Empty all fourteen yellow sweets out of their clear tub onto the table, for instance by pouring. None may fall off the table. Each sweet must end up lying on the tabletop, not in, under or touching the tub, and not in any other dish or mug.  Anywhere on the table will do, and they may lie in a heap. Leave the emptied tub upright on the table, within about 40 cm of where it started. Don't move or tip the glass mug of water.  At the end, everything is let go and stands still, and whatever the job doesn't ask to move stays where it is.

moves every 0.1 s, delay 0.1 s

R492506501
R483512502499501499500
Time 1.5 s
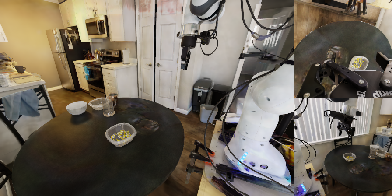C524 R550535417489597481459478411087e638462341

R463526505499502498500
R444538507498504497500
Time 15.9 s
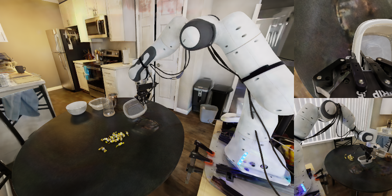C524 R494615465508599487410501457012e555493391

R489555502471501513490
R487544499479501509490
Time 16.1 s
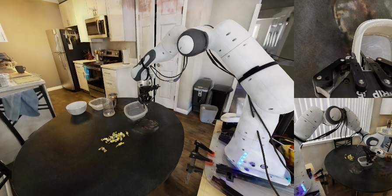C524 R494620466503597475410492457012e556498398

R486535497486501506490
R486523496493501504490
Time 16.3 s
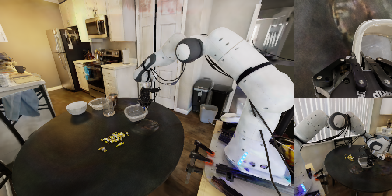C524 R494626466499594465411484458012e557505404

R486515494496502502490
R489510493497502501535
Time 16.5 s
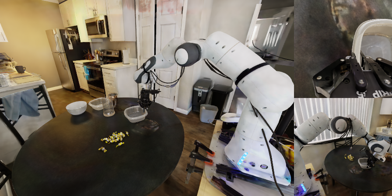C524 R493629467498593463411481458012e557509406

R493508493498502501535
R495508494498503500534
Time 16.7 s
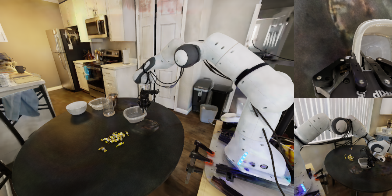C524 R492630467497593462412480458022e557511406

R497508494498503500525
R497503495498503500516
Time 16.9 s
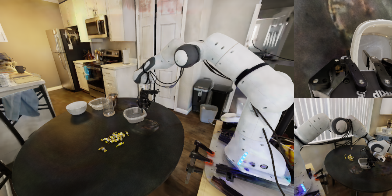C524 R491629467497593462412480458040e557511406

R498497496498503500507
R499482499498503500539
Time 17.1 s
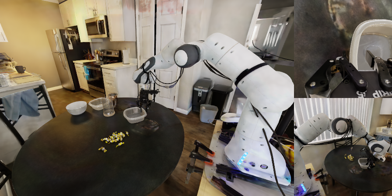C524 R491629467497593462412480458048e557511407

R500468503498503500540
R502452506498503500537
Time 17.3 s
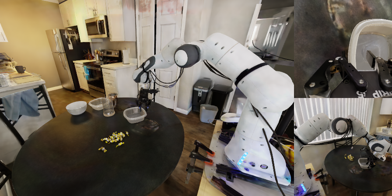C524 R491627468497593462412479457055e557510407

R504440507498503499527
R505444505498503498519
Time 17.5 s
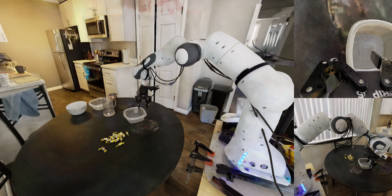C524 R490617470496592462412478457077e558508407

R505454502498504498510
R505476498499504497500
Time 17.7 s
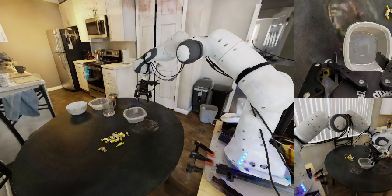C524 R490610472495592461413477457087e560505406

R505493495499504496500
R505504493499504496500
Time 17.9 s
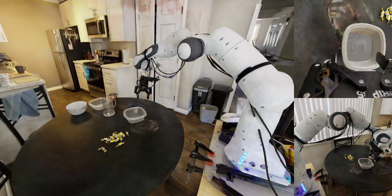C524 R490604473494592461413476457087e561504406

R504507493499504496500
R504507493499504496500
